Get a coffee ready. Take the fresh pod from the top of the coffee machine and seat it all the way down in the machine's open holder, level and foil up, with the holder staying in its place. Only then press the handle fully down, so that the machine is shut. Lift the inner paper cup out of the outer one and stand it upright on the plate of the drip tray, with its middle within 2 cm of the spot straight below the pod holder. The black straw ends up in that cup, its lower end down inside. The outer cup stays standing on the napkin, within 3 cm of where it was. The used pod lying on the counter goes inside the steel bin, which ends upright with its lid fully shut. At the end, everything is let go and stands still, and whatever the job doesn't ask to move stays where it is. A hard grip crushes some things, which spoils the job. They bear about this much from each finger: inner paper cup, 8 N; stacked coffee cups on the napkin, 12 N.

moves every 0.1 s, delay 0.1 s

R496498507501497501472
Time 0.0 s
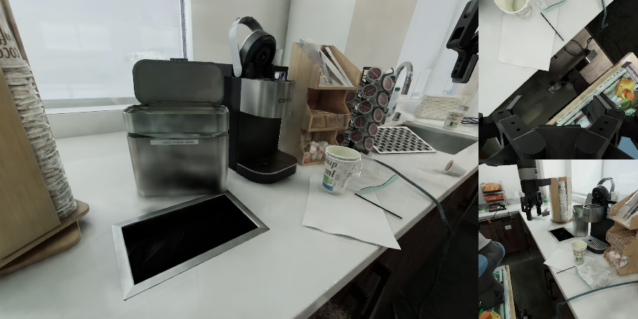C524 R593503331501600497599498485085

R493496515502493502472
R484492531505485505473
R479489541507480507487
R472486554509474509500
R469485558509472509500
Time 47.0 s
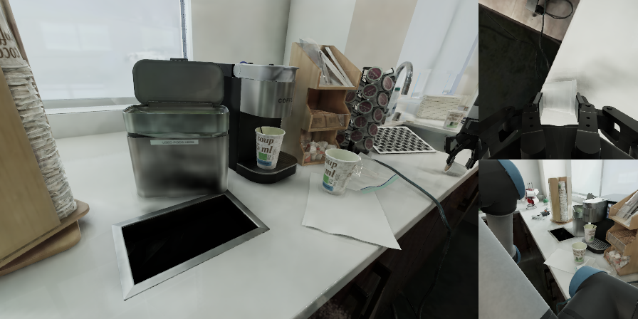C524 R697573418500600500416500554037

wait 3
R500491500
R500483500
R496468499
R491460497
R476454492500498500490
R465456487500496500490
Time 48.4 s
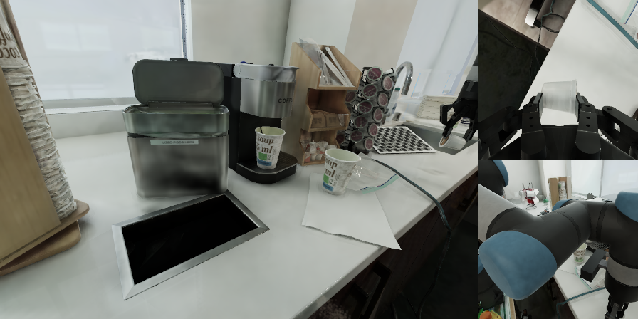C524 R669543407500600500411500545037

R427467471500493500490
R426469471500493500490
R426471471500492500490
R425474470501492500490
R425476470501492500490
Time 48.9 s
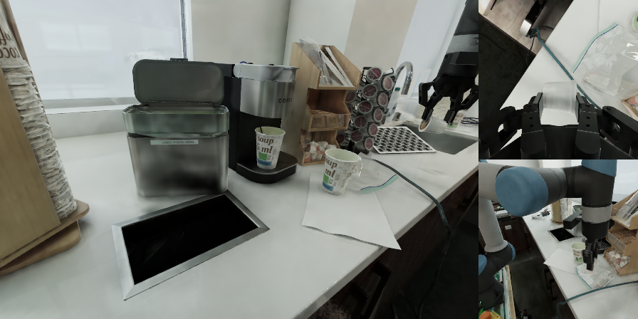C524 R636528394500600500406500533037

R423479469502492500490
R423481470502492500490
R422483469503492499490
R422484470503493499490
R422485469503492499490
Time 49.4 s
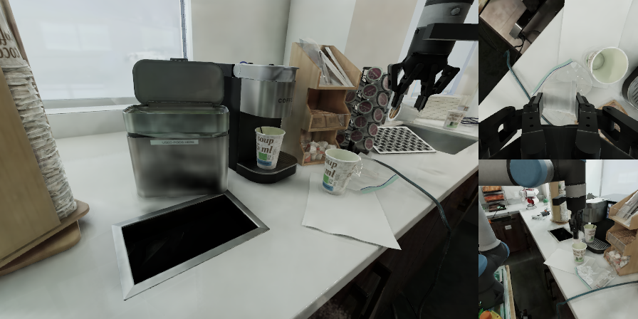C524 R600519380500600504402500521037

R423485470503492500490
R422486472503492500490
R421486474503493500490
R420489480502492499490
R419490484502492499490
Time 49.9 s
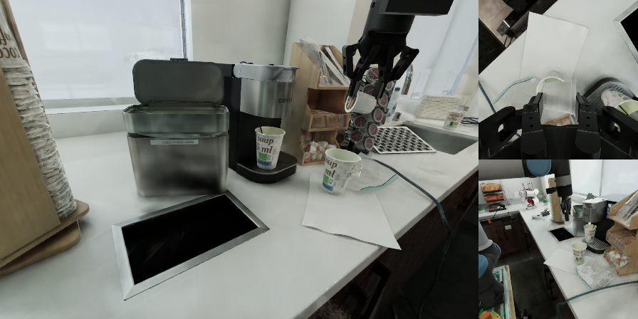C524 R565512367500600508400499509037

R421493491503493499490
R424495495504495500490
R426497502504496500490
R425497506503496500490
R425498510503495500490
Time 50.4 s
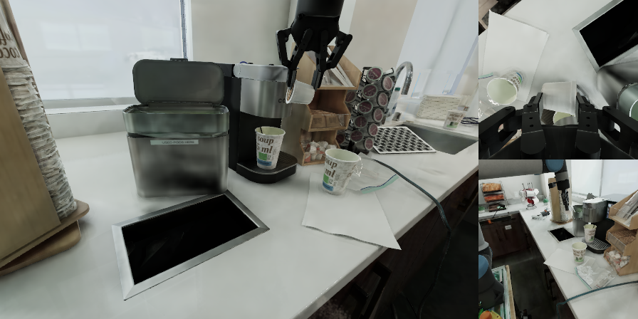C524 R529508364500599514400500499037

R426500512503495500490
R426501513504495500490
R426500513504496500490
R426501513504496500490
R426500513503496500490
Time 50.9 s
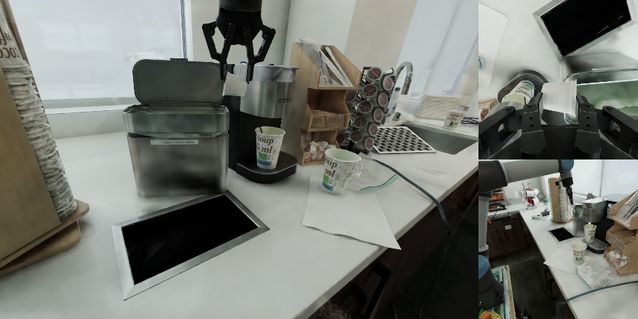C524 R496507369498598519400499491037

R432502512503496500490
R438503511502496500490
R456503508502497500490
R469502505
R487503502
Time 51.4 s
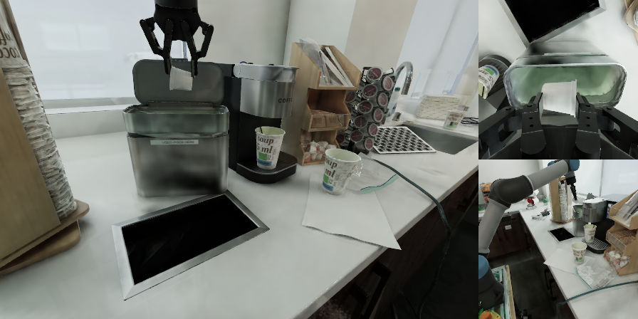C524 R469506373496597523401499486037

R493503502
R499504501
R499504501
R500504501
R500503501
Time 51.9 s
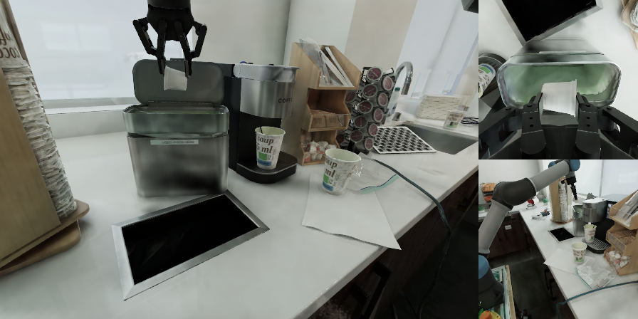C524 R466506373496597523401500485037

hold
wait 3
R495508503502500499490
R490514506503499499490
R481525512505499498490
R476531515506499498490
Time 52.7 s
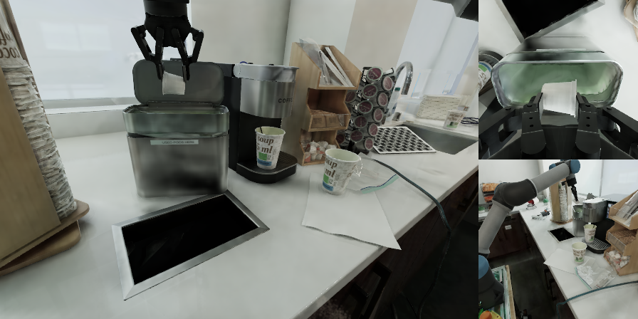C524 R464510375497597526401501485037

R475538516506499497490
R478539514505499497490
R485543510499499498490
R491545507493500498490
R496545505490500499490
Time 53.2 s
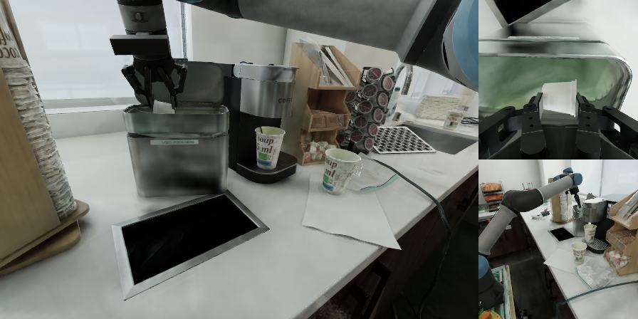C524 R455528381501595530401506484037

R498544505490500499490
R499539504492500499490
R500536503493500499490
R500531502494501499490
R500529500494500499490
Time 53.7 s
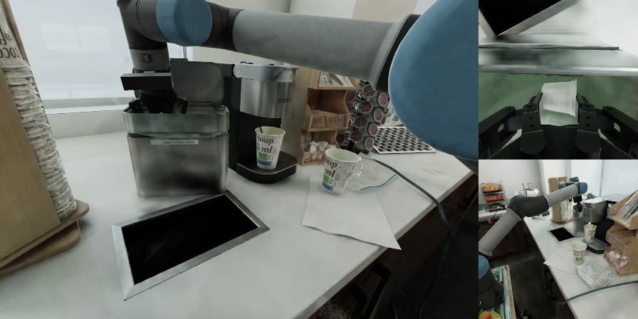C524 R455546383503598517402506483037

R500524500495500499490
R500521500496500499490
R500512501
R500506500
hold
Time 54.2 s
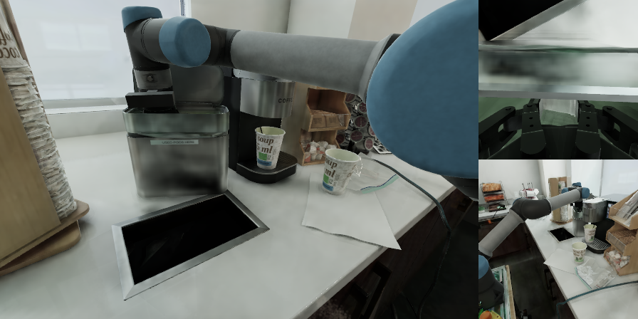C524 R454555383504599511402506484037

hold
R500498500
R500498500
R500498500
R500498500
R500498500
R500498500
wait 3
R500499501500500500515
R500499501500500500515
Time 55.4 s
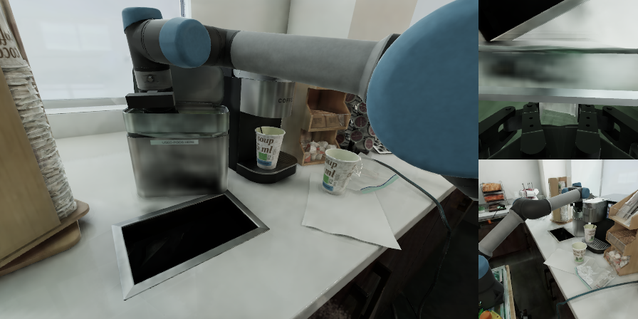C524 R455555383504599511402506484037

R500500500500500500515
R500502500500500500510
hold
hold
hold
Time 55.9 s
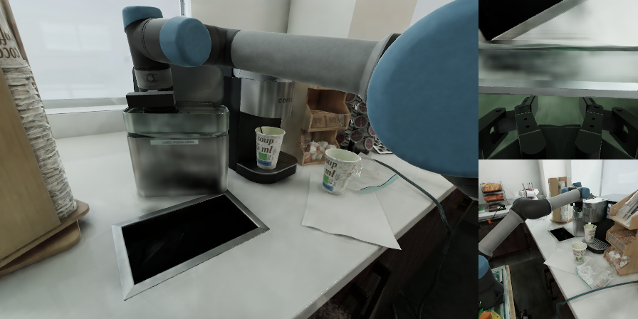C524 R455555383504599511402506484052

hold
hold
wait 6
R500493499501500500460
R500485500503500501460
R500472500505500501460
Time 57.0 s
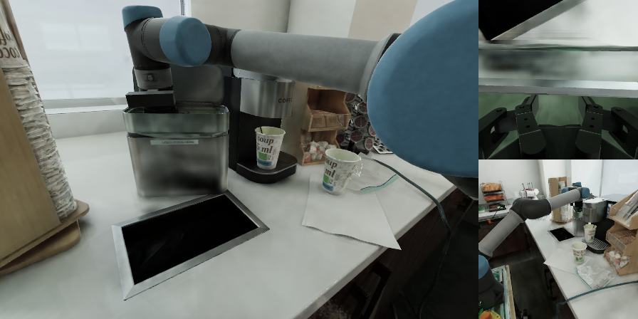C524 R455554383504599512401506484043

R500465500507499501464
R501456497508499501478
R501451495509499502490
R501445494511500502500
R501444494512500502500
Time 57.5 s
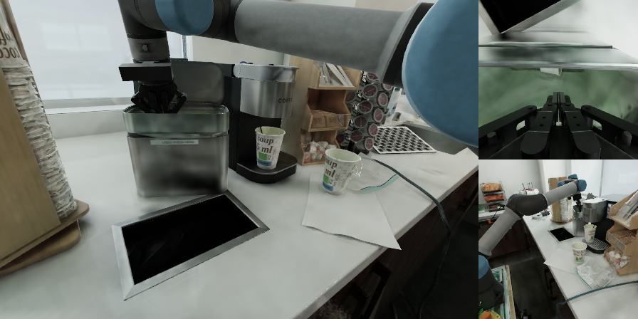C524 R455537382501597523402505483001

R512445497512500503500
R523448501511499504499
R536451506510499505499
R540454509509500505499
R536460520506500504499
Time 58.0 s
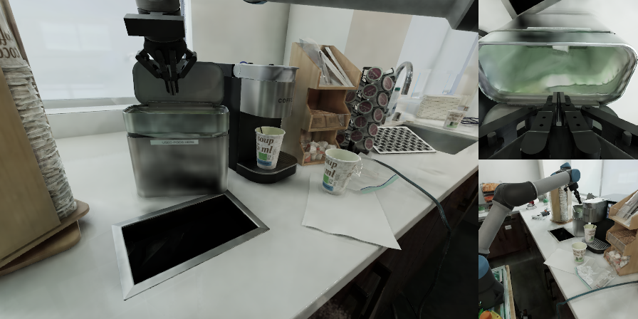C524 R463514383496592539401503483001

R528462531505500503499
R519467542503500502499
R515469545503500501499
R512472547503500500499
R511475547
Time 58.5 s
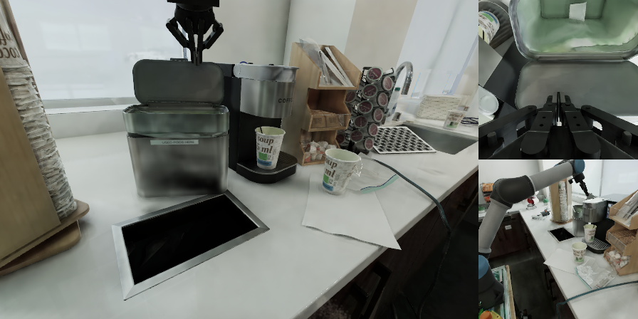C524 R474498398492589545401500483001

R508490540
R505506534
R502521522
R500526517
R499526510
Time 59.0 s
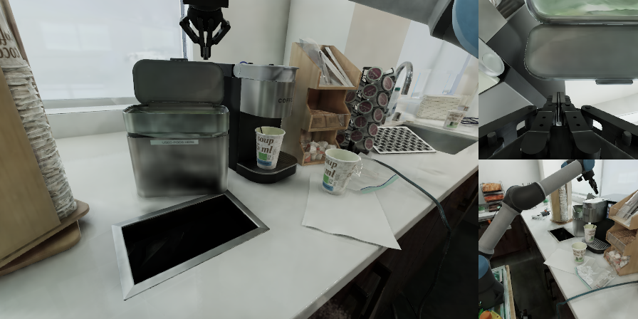C524 R477497414493588547401500483001

R499521508
R500512504
R500504502
hold
hold
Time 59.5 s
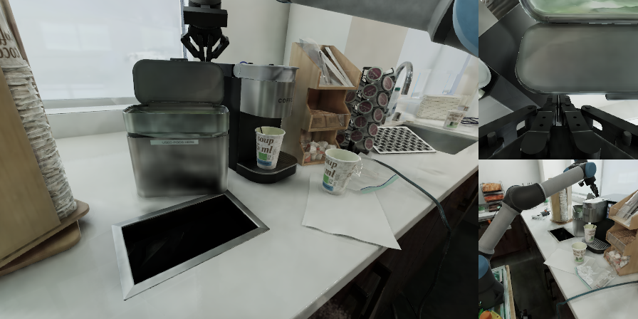C524 R476504416493588547401500483001

hold
hold
R501498496499500500499
R502495492
R503492487498500500499
R503491485498500500499
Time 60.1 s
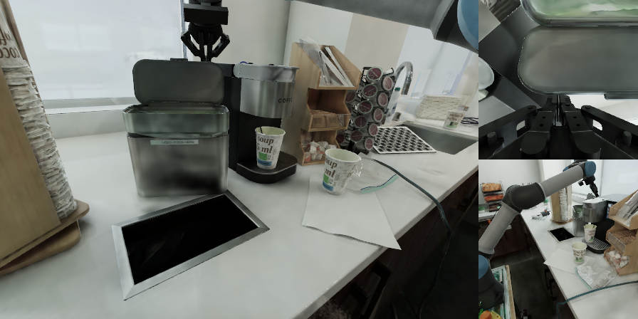C524 R477503414493589546401500483001

R502490483497500500499
R502490482497500500499
R502491479496500499499
R503491476496500499499
R504494470496500500499
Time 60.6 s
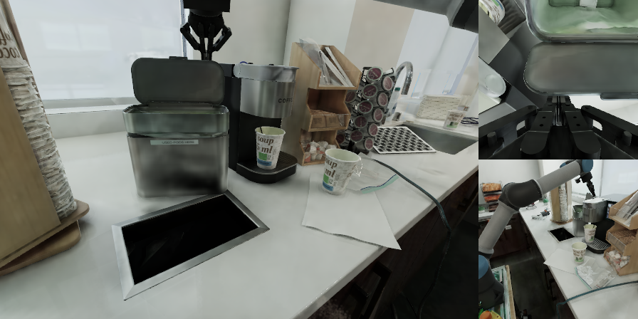C524 R478500407494591541401501484001

R505495466
R505500464
R505503465
R505507466
R505510467
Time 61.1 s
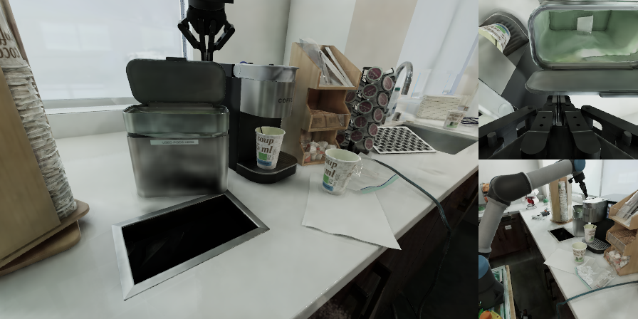C524 R480501393493592538401500484001

R503510473
R502509479
R501504489
R501500495
R500497499
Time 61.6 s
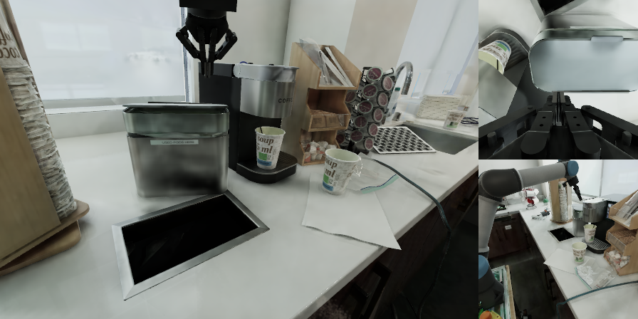C524 R482505383493592538401500483001

R500498499
R500498499
R500498499
R500498499
hold
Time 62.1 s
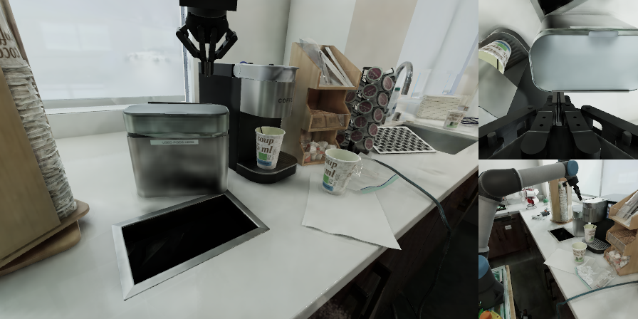C524 R482505383493592539401500484001

hold
hold
R500494498499500499540
R501488496499500499540
R501480489500500500540
R502478483500500500540
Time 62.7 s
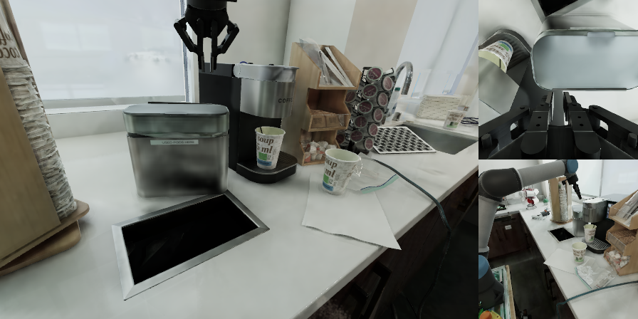C524 R482502382494592538401500484019

R504476471500500500540
R506478463500500500540
R507482459500500500537
R506484461500500500525
R505490471500500500514
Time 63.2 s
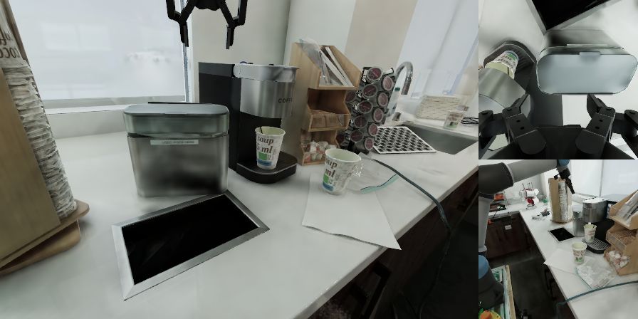C524 R484492368494592538401500484076

R504493479
R502498491
R500500496
hold
hold
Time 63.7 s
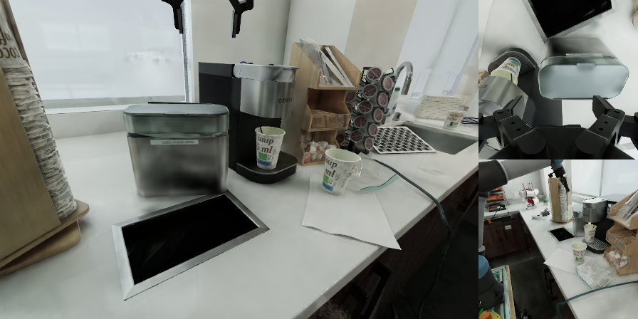C524 R485489361493592539401500484085

hold
hold
hold
hold
hold
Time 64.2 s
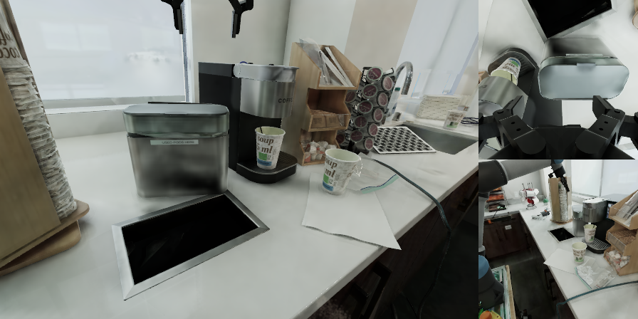C524 R485489361493592539401500484085

hold
hold
hold
hold
hold
